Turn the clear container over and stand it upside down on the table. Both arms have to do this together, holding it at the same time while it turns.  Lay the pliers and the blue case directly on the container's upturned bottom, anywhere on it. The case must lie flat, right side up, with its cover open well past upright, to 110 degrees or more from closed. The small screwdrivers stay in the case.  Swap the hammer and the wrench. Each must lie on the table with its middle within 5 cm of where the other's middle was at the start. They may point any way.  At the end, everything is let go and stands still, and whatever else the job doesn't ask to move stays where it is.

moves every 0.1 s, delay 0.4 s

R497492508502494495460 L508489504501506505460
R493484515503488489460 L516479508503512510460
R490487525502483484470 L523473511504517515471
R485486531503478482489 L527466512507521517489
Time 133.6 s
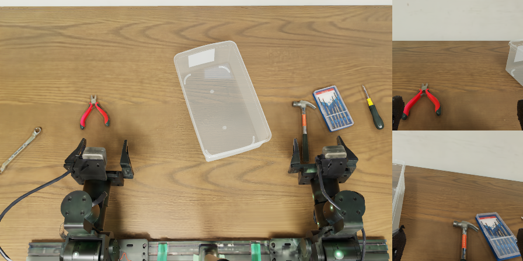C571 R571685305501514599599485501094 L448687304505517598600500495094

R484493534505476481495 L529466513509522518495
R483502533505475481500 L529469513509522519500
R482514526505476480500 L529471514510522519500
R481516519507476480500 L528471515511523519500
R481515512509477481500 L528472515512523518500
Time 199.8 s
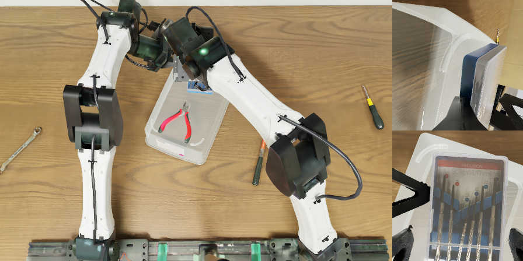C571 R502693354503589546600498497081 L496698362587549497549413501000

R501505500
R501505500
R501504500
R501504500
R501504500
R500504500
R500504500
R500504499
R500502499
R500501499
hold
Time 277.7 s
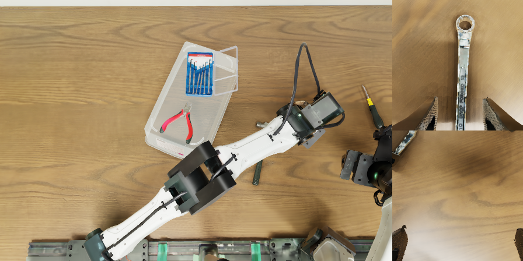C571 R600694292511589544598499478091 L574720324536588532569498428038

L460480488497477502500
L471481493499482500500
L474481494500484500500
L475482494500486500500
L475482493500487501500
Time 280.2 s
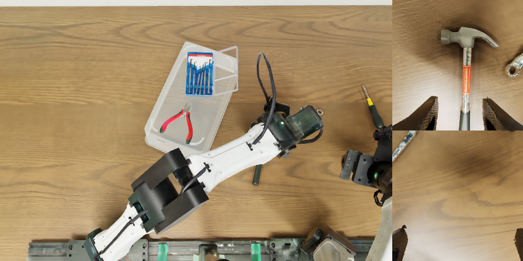C571 R600694292511589544598499478091 L546711310509595530597498475038

L500502500
L500502499
L500502499
L500502500
L500502500
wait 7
L505511504
L508519507
L510525508
L511524509
L512517510
L512509510
L510507510
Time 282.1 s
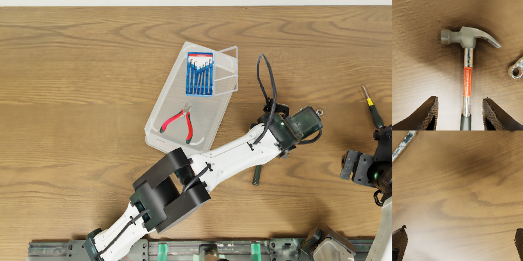C571 R600694292511589544598499478091 L546714310508595530597500476038

L508507509
L508509509
L507510510
L507510510
L506508510
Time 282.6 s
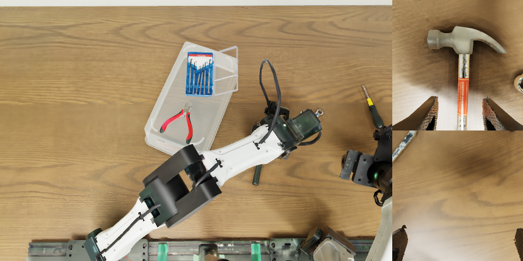C571 R600694292511589544598499478091 L548720311507595529597500476038

L506505509
L506502508
L506501508
L506501507
L506501507
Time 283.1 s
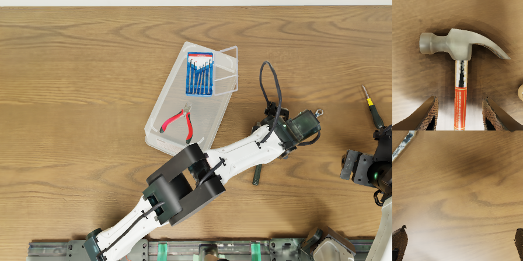C571 R600694292511589544598499478091 L548724312507595529597500476038

L503502505
L502502503
hold
hold
hold
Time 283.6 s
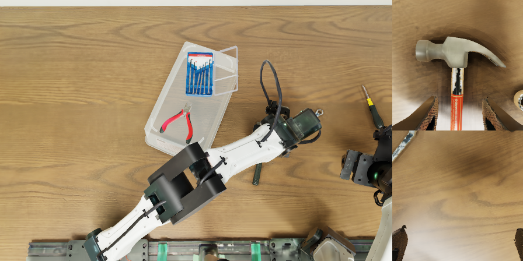C571 R600694292511589544598499478091 L550724314508595530597499476038

hold
L500500499500501500463
L500500499500501500463
L500500499500500500487
L500500499500500500492
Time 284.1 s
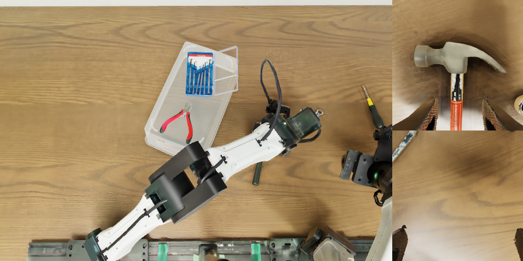C571 R600694292511589544598499478091 L550724314508595530597499476038

L500500499500500500492
L500500499500500500492
L495480498
L490460496500498500492
L477446492500495499492
L468433491502492496492
L463424491505490494492
L455426489504489495492
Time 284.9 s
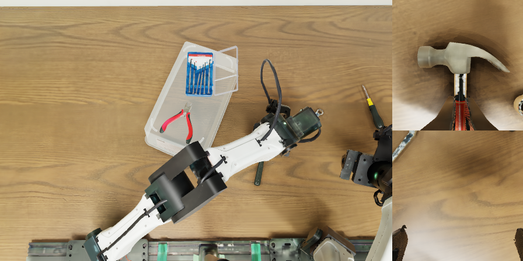C571 R600694292511589544598499478091 L549724314507595529597501475009

L453435488504488496492
L450442487503488498492
L449444487503488499492
L449443488504488499492
L449444489505488498492
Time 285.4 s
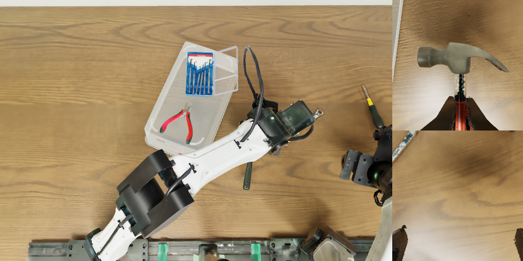C571 R600694292511589544598499478091 L536704308505596528598500482009

L448446488505488498492
L448458491504488499492
L449470494504489499492
L456481497503491500492
L455492498502492501492
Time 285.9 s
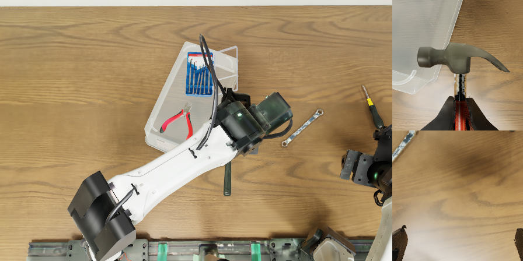C571 R600694292511589544598499478091 L518684302502596528600500495009

L453498499503492501492
L452502500503493501492
L454502501503494501492
L454504501503495501492
L453507501502495501492
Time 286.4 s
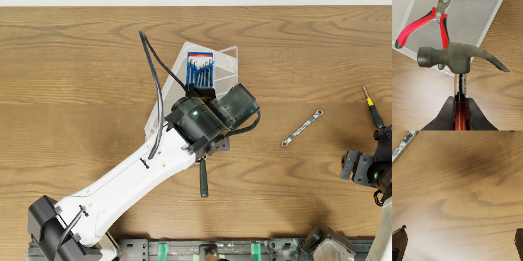C571 R600694292511589544598499478091 L504675301500596529600498506009

L453507500502496501492
L454508500502496500492
L457508499501497500492
L457509498501497500492
L458510498501497500492
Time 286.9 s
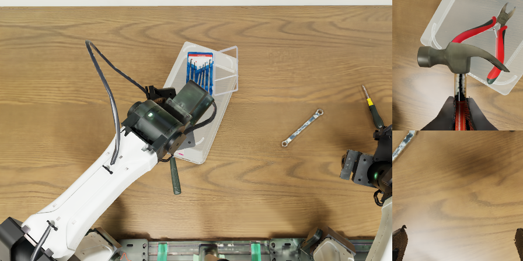C571 R600694292511589544598499478091 L484680303495595530598499519009

L458510497501498500492
L458510498500498501492
L459511498500498501492
L460511498500498500492
L461511497500499500492
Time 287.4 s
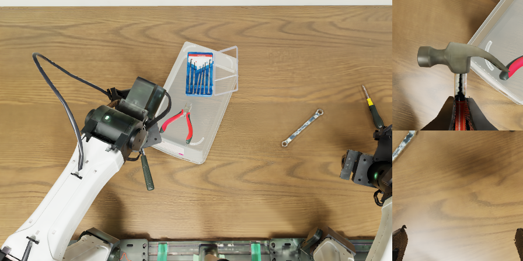C571 R600694292511589544598499478091 L466684305492595530596499528009

L461511497501499500492
L462511497501499500492
L462511497500499500492
L463511498500499500492
L464513499500499500492
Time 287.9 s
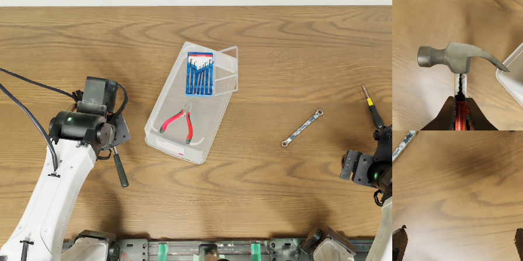C571 R600694292511589544598499478091 L448690307490595529593499537009

L464516498498499500492
L464518497498499499492
L465517498498499499492
L466517498498498499492
L466517499499498499492
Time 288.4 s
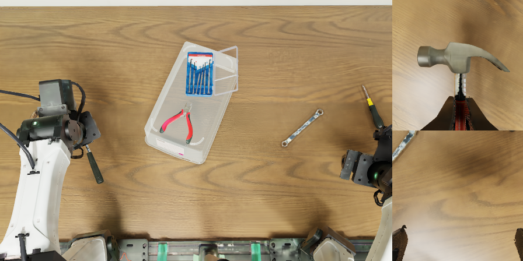C571 R600694292511589544598499478091 L430694308486594530589499545009

L465515501500498499492
L465513501500498499492
L464511503500498499492
L463507507502498500492
L460503511503497501492
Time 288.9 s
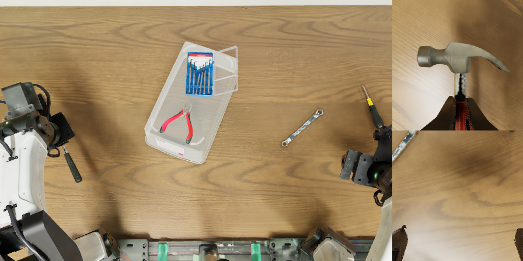C571 R600694292511589544598499478091 L414700309484595528586500551009

L460503510503497501492
L460504510503497501492
L460505509503497501492
L459505509503496501492
L460504509503496501492
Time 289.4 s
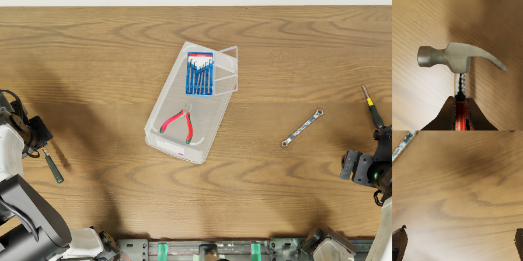C571 R600694292511589544598499478091 L397708309483596524582500558009

L473500508503498500492
L478501508503499501492
L480503509503499501492
L481504508
L487506505
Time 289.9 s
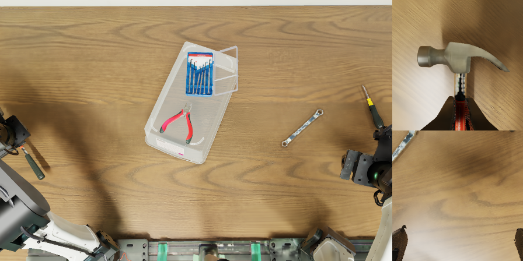C571 R600694292511589544598499478091 L381714311482596522577500564009

L493506505
L496505505
L499505503
L501507501
L502509499
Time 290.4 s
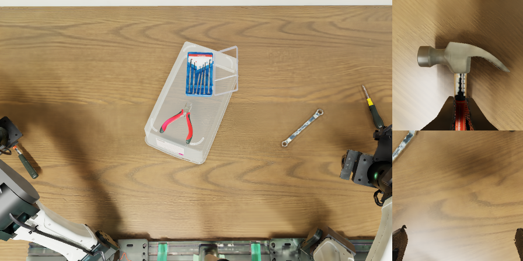C571 R600694292511589544598499478091 L374719312481596522575500566009

L504511498
L505512496
L506510495
L506507495
L505504496
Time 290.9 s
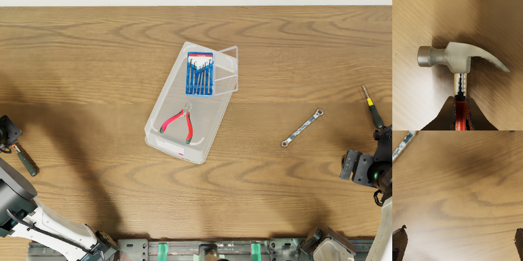C571 R600694292511589544598499478091 L372721314479595525576500565009

L504503497
L504502497
L502500499
hold
hold
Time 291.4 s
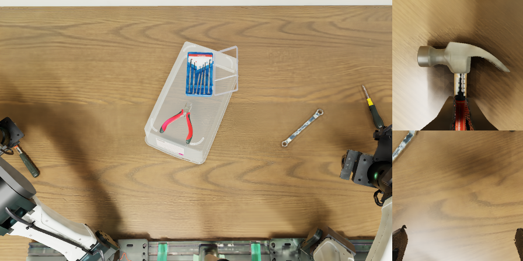C571 R600694292511589544598499478091 L373723313480595524576500565009

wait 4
L500499500500500500538
L500499500500499500538
L500499500500499500525
hold
hold
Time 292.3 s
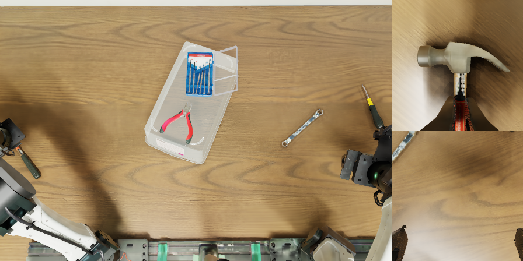C571 R600694292511589544598499478091 L373724313481595524576499565015

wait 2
L500487500
L500476500
L500457499
L498438501504500504500
L498435500505500506500
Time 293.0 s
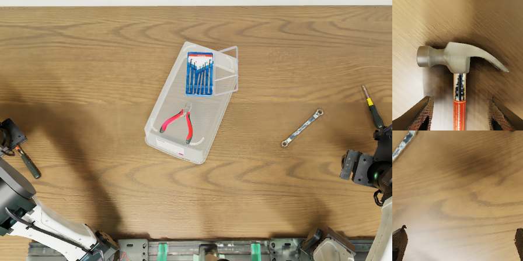C571 R600694292511589544598499478091 L374724312481595524576498565046

L498440499505500506500
L497463500503500504500
L496480502502500503500
L495490503
L495492502
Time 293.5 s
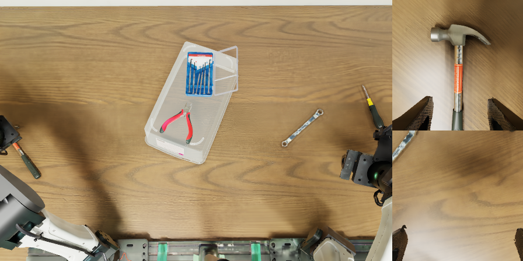C571 R600694292511589544598499478091 L377709309483596522576498565046

L495492502
L495492502
L496493502
L497495501
L498497500
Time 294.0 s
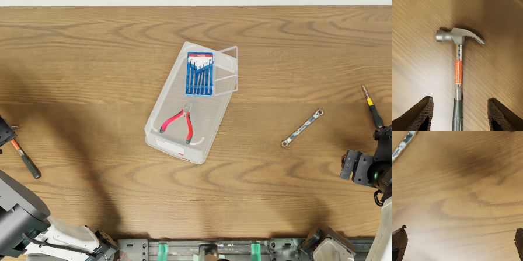C571 R600694292511589544598499478091 L378703309482596523576498565046

L499498500
L499498500
hold
hold
hold
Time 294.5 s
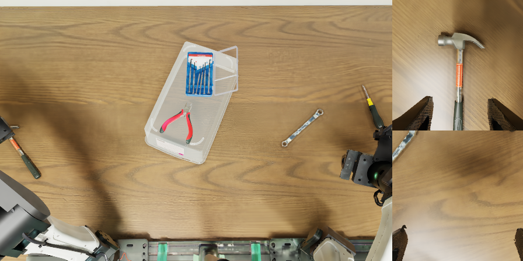C571 R600694292511589544598499478091 L377702309481595524576499565046

hold
hold
hold
hold
hold
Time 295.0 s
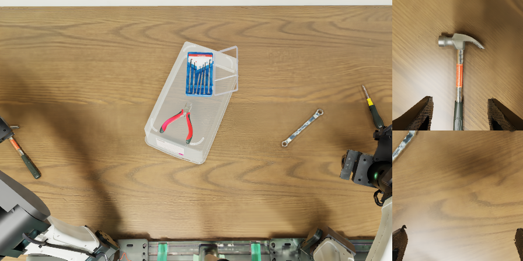C571 R600694292511589544598499478091 L377702309481595524576499565046

hold
hold
hold
hold
hold
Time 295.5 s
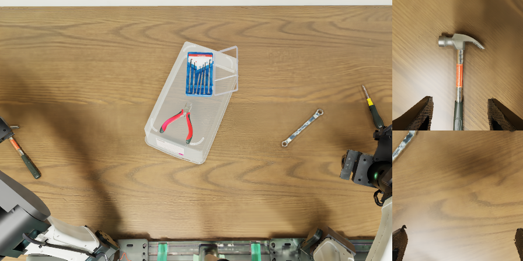C571 R600694292511589544598499478091 L377702309481595524576499565046

done
